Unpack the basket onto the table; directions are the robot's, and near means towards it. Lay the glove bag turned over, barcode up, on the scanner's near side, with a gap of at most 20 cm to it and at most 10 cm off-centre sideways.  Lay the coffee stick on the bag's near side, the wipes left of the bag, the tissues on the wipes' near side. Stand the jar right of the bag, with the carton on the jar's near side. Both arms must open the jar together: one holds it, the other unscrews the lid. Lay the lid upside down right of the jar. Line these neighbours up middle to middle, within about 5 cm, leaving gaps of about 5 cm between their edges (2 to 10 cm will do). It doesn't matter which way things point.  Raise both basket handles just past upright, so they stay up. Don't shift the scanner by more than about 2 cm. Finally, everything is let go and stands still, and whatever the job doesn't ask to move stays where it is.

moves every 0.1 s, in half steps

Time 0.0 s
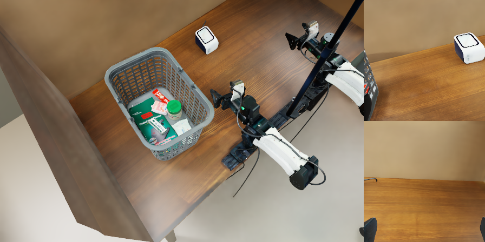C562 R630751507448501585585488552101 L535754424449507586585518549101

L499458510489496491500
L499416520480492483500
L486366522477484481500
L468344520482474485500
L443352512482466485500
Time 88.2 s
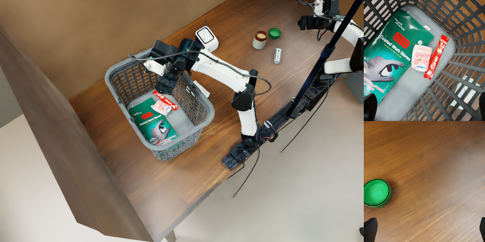C562 R655762531490567574599500513100 L474726408466591524530486594091

L466530500500504497500
L459544499500502494500
L469536500500502494500
L478546508496504492500
L481554513495504490500
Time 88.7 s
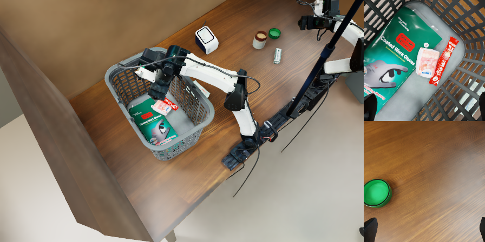C562 R655762531490567574599500513100 L468735407471593522527487595091

L481570513493504486500
L488558511493502486500
L494560516492502488500
L499562523491502489500
L501570524488500487500
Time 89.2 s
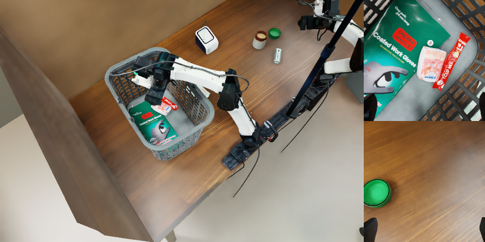C562 R655762531490567574599500513100 L465749408480596518526488596091

L505560522490502487500
L503552518491500489500
L503542515492500494500
L503538515492500494500
L506536515492502494500
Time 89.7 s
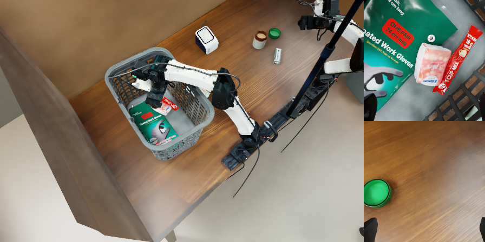C562 R655762531490567574599500513100 L465761411489599512525491597091

L504530514494502495500
L504522514494502498500
L502518513
L504518511496502499500
L504520511495502496500
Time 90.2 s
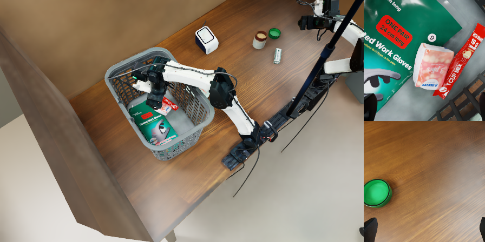C562 R655762531490567574599500513100 L465766412491599510524493597091

L505520512495502496500
L504514511
L504504511
L502502510
L502500510
L502500510
L504500508
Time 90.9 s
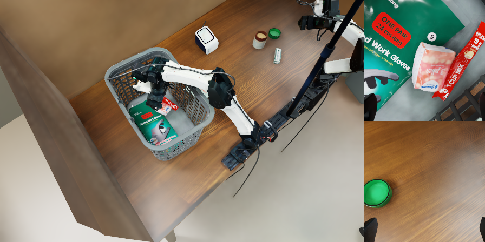C562 R655762531490567574599500513100 L466768413492599508524494597091

L502500507
hold
hold
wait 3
L500528500499508504500
L500558500498518509500
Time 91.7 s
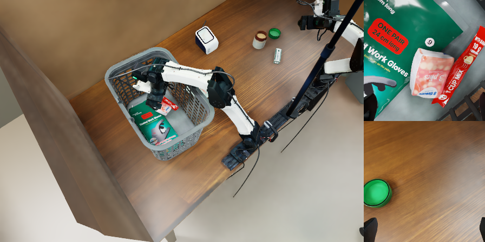C562 R655762531490567574599500513100 L465772414491599508526495596091

L511574493495526509500
L512558492495530512500
L508530496497526513500
L503510503500520513500
L499500507501514511500
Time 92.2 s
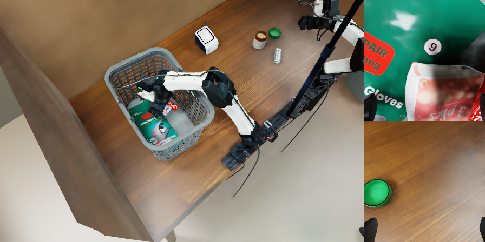C562 R655762531490567574599500513100 L466789414489599506537498593091

L499508510502510507500
L502508507502508504500
L502504504503506503500
L503502505503506500495
L505502504503506500495
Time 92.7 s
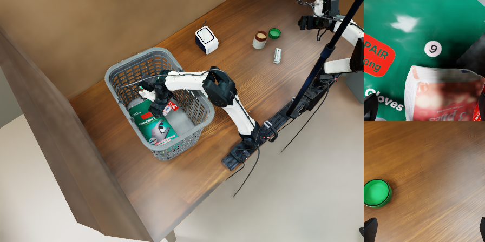C562 R655762531490567574599500513100 L466790414485599505538501592089

L503502505504506498494
L505502507506506500494
L505502507504506498494
L508502506505504497494
L508502506505504497494
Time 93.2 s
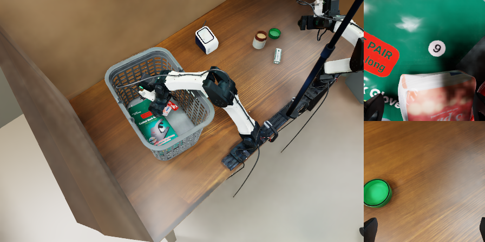C562 R655762531490567574599500513100 L465790414484599504541503591077

L508502506505502497494
L508502506505500497494
L509502508505500497494
L509502508505500497494
L508502506504500495494
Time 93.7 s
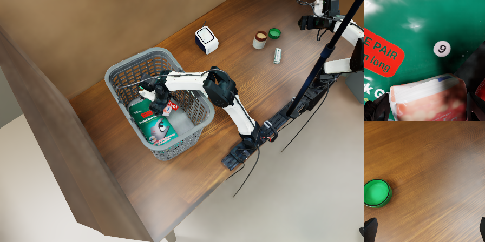C562 R655762531490567574599500513100 L465789414484598506541501591066

L507502504503500497494
L506502502501500496494
L504502501501500496494
L503502500500500497494
L502502501500500500494
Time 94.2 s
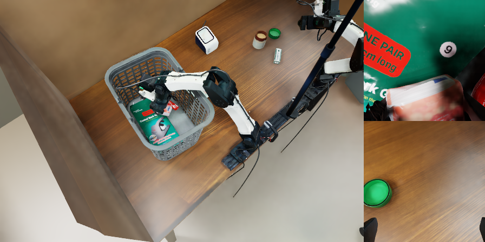C562 R655762531490567574599500513100 L465789414484598508541500591056

L502502501498500499494
L504504498498498499494
L503502500498498499494
L503502497498498499495
L501502498498500499495
L500494497498500499507
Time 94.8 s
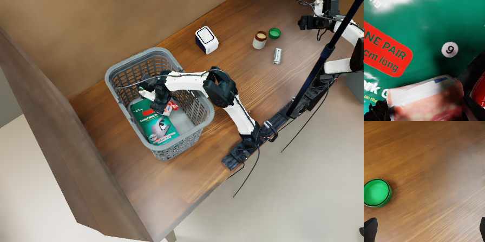C562 R655762531490567574599500513100 L465789415485598508541499591054

L501486496
L502464491
L499440486
L491406482501500508500
L470368480505500522500
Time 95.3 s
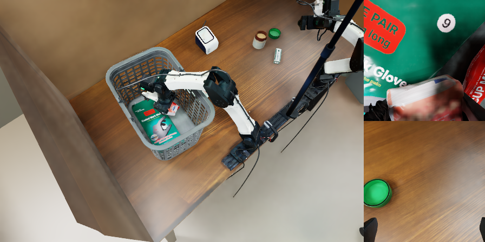C562 R655762531490567574599500513100 L473787414497600508542495591054

L456330471507500535500
L454350471506500536500
L453342460506500542500
L464386465501500533500
L468412470498500527500
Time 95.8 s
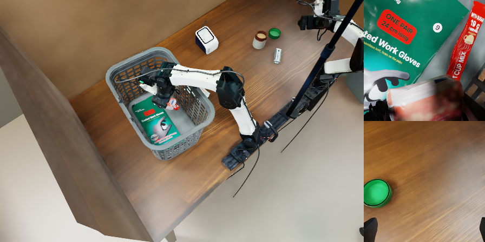C562 R655762531490567574599500513100 L471769412488598514543492590054

L467432477498498524500
L470442477495498522500
L470444477495498522500
L470442477495498522500
L474450478496496520500
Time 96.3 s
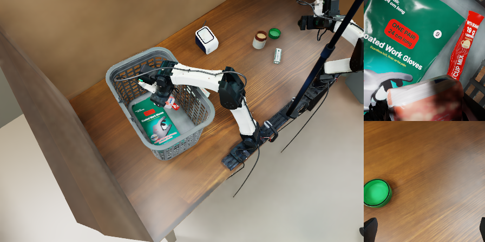C562 R655762531490567574599500513100 L469764411484597515544493590054

L481466482496496515500
L489484488495498509500
L494498495
L496504499
hold
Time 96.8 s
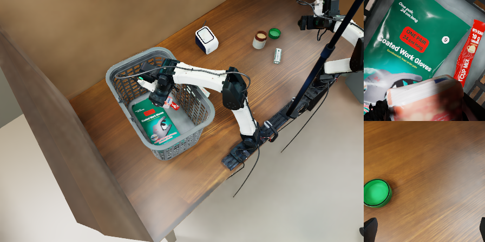C562 R655762531490567574599500513100 L467761409478597513543498590054

hold
L503504503
L503504503
L503504503
L503504503
L503504503
L503504503
L503504503
L506456490503502505500
L510410479508502512500
L516366474510504522500
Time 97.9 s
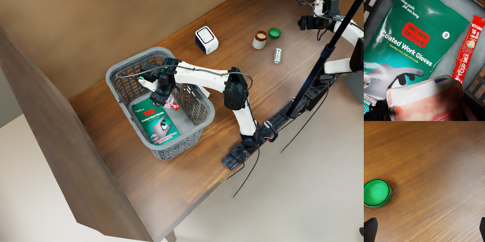C562 R655762531490567574599500513100 L468756407477596513543498590054

L515336476514504530500
L530338483514506530500
L537352490514508527500
L552366497513508524500
L561372502512510523500
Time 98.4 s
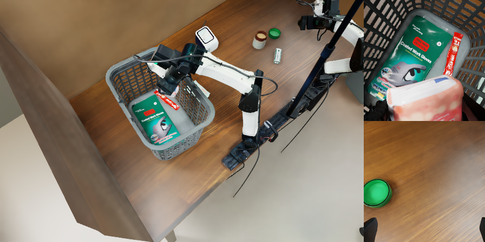C562 R655762531490567574599500513100 L476725403460589520546500589054

L569398511510510519500
L571422521508510515500
L575446529508510509500
L552468523505506504500
L554484520504504501500
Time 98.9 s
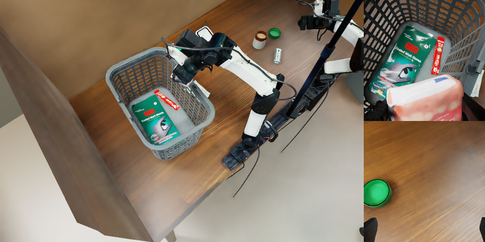C562 R655762531490567574599500513100 L489710406452583527552502586054

L563500524503504497500
L579506530501506496500
L559504521
L555516518500500494500
L560532519495500490500
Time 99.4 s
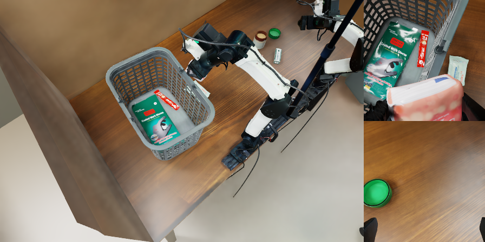C562 R655762531490567574599500513100 L504709412454583532558500581054

L570538525493502489500
L550526516496500492500
L545538509495498490500
L548554509493500489500
L555566515492502488500
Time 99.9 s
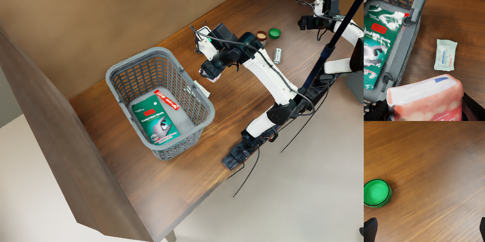C562 R655762531490567574599500513100 L517717416461586532563500578054

L538548511493500489500
L530554505492498491500
L526568503491500489500
L533584501489502488500
L523562501491500489500
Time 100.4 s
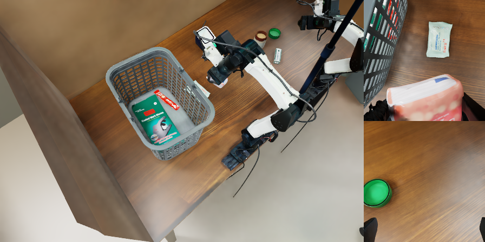C562 R655762531490567574599500513100 L525730418468590529566499575054

L523564498491500489500
L520572498492502491500
L525586498489504488500
L520566498491502489500
L520568498491502489500
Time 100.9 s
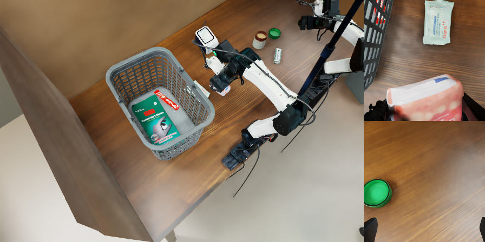C562 R655762531490567574599500513100 L529743417473593525568500573054

L520574498493502489500
L525588495490504487500
L521568497492502488500
L521568497491504489500
L521574497491504489500
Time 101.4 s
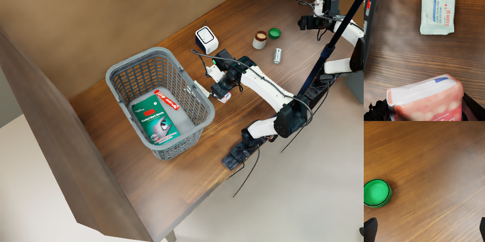C562 R655762531490567574599500513100 L531757416477595521570500571054

L526590493489504485500
L521570494492504488500
L519570496492504488500
L521578497490506487500
L525594492486506486500
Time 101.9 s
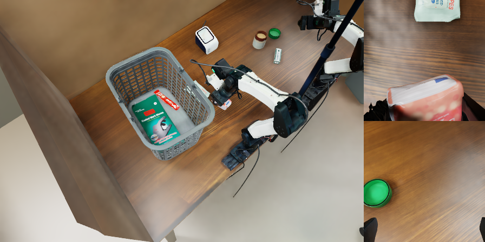C562 R655762531490567574599500513100 L534772416482597519571500570054

L524578494486506486500
L519572493488506487500
L514568496492504491500
L516570493491504489500
L519562490491504489500
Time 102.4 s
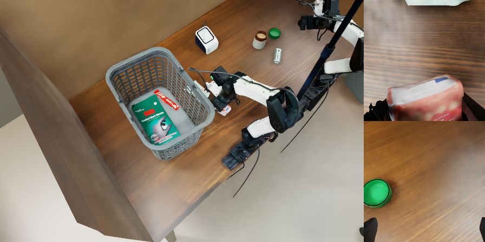C562 R655762531490567574599500513100 L535784415485598515572500569054

L516544493492504491500
L515538492492504491500
L512536495494504492500
L514538493494504492500
L514536493494504492500
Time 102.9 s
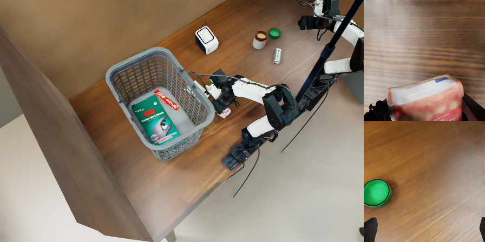C562 R655762531490567574599500513100 L536789415486598515573500569054

L514534493494502492500
L514534493494502492500
L513534490494502492500
L513528490494502492500
L513522490494502492529
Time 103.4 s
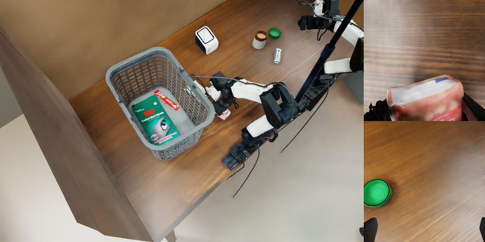C562 R655762531490567574599500513100 L536793415486598515573500569061

L512518492494502492529
L511518493494502492514
L510514495497502495500
L507508498
L504502498
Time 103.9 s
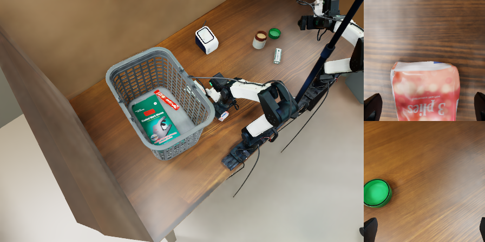C562 R655762531490567574599500513100 L537795414489599513573500568082

hold
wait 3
L503466497
L504430495
L494388508508500506500
L477360528518500515500
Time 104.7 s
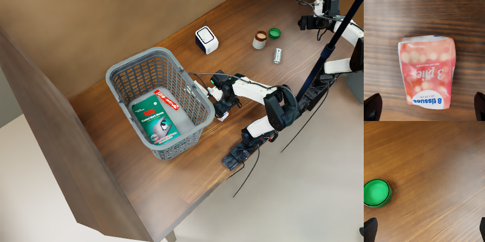C562 R655762531490567574599500513100 L540785411492599509573500568082

L474352531521502518500
L474350528520502520500
L470348527520502520500
L467346527522502521500
L464348524520502522495
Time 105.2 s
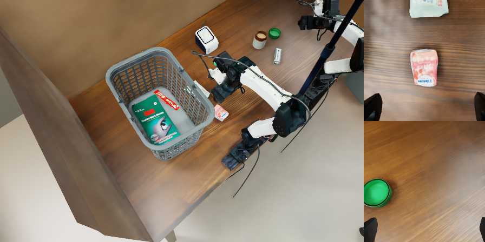C562 R655762531490567574599500513100 L536757416484597519575499566081

L464348522520502522495
L460352519519500521494
L453358515516498521494
L440366509516498521494
L431368504516496521494
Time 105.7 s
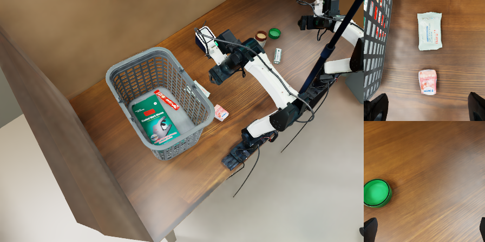C562 R655762531490567574599500513100 L527728420472591531574500567070

L424400494513498519494
L422428490511500515494
L425448484508500509494
L451462490505504507494
L449472489506504505494
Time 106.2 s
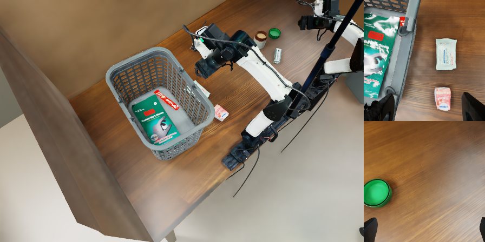C562 R655762531490567574599500513100 L512716417465587534572502570058

L439478482508504506494
L423480477508502506494
L444482489506504505494
L442486491507506504494
L434488489509506505494
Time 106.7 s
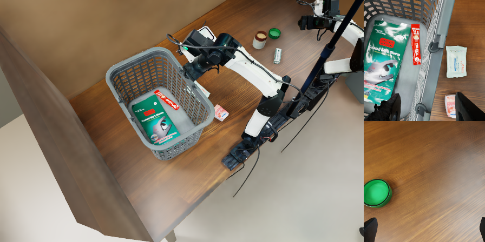C562 R655762531490567574599500513100 L500716413465586536571500570048

L420494480507504504494
L441494489507506504494
L444504495506506502494
L440512494507508501494
L427522491506506500494
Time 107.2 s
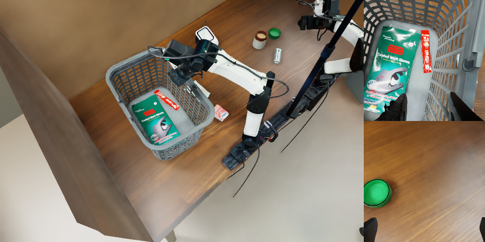C562 R655762531490567574599500513100 L485720410467587538572496570035

L445516493504506498494
L459526505503508497494
L465534510503508497494
L461554512502508494494
L471550507499506492494
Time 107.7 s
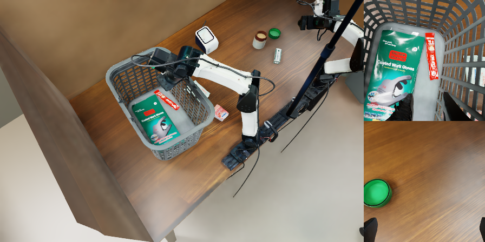C562 R655762531490567574599500513100 L477728411471587540574494567025

L482562509498506487494
L484566513498506487494
L485578518497508485494
L489562517498508487494
L495564519498508487494
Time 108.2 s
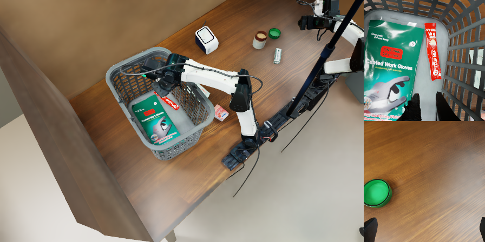C562 R655762531490567574599500513100 L473743412482591537576489564012

L498566524498510487495
L498580530497510485495
L499566523499508486495
L502566523497508485500
L503566524498510487500
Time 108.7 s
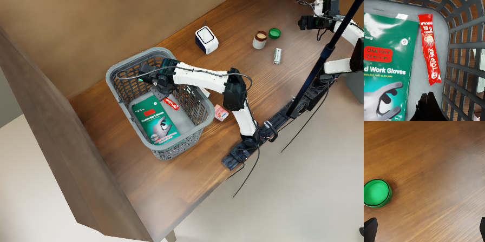C562 R655762531490567574599500513100 L473756416491593535578484561000

L505576528497510485500
L508566522497508485500
L507556519498508487500
L507546519499506492500
L507544519499506492500
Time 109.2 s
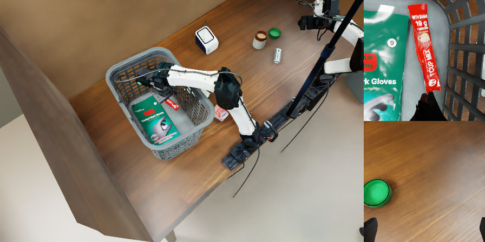C562 R655762531490567574599500513100 L474767419500594533579480558000

L508542515499506492500
L507536514499504492500
L505530512499504492500
L505526512501504493500
L504524511500504494500
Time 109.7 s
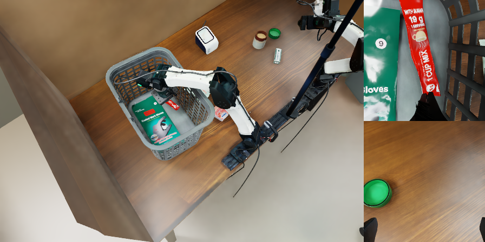C562 R655762531490567574599500513100 L475774421505595531580477556000

L504520511
L504522511501504496500
L504520508
L502516507
L502512507
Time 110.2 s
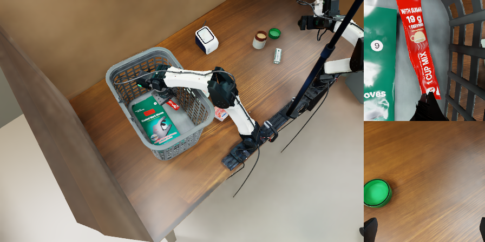C562 R655762531490567574599500513100 L476776422507595531580477555000

L502508507
L502508507
L502508507
L502506507
L502504504
hold
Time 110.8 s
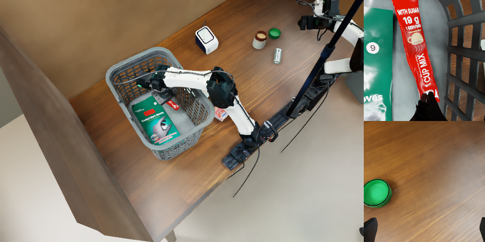C562 R655762531490567574599500513100 L476777423508595532580475554000

hold
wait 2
L495522488489500504500
L489544475477502509500
L490560465468502510500
L489566460465502510500
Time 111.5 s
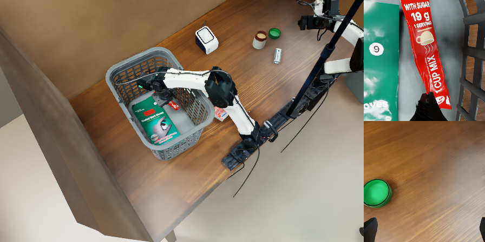C562 R655762531490567574599500513100 L475782422505596526582481555000

L491556467473500511500
L493548474479500509500
L489530475485500506500
L485518474488498505500
L478508473490498505500
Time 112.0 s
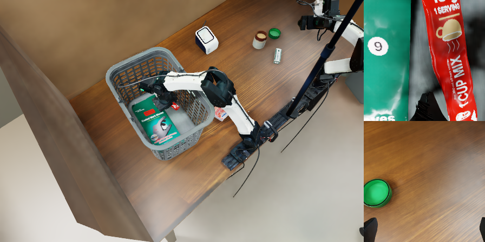C562 R655762531490567574599500513100 L474791419501599516583490555000

L474502472492498506500
L469500471492500506500
L462498468491498508500
L468484473492498506500
L481472479493496505500
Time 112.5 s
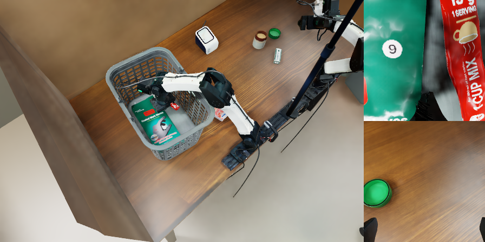C562 R655762531490567574599500513100 L471792417500599515584492554000

L491458489499496502500
L496446499504496501500
L503436518517494496500
L513428534526494491500
L518422547536492488500
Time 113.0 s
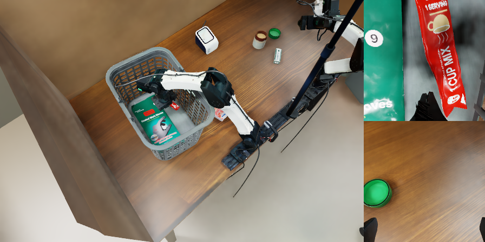C562 R655762531490567574599500513100 L475786419509598520583481553000

L520420554539490488500
L511432540529492493500
L498440527520492501500
L488450514513494506500
L489456507508494506500
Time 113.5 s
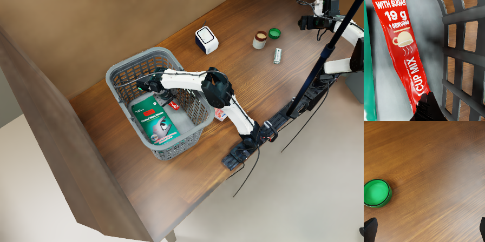C562 R655762531490567574599500513100 L479782425516593532580468552000

L489456504506494508500
L489458501504494508500
L490462499504496508500
L490468499502496507500
L494482498
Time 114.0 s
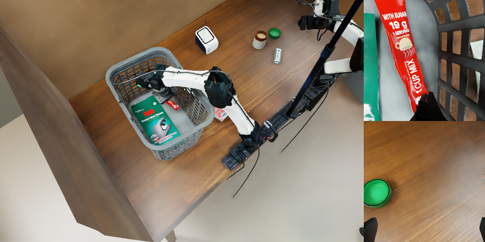C562 R655762531490567574599500513100 L477778425513593534580470552000

L497496497
L500502497
L500504497
L500504497
L500504497
L500504497
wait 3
L482514477494500513500
L465526455488500524500
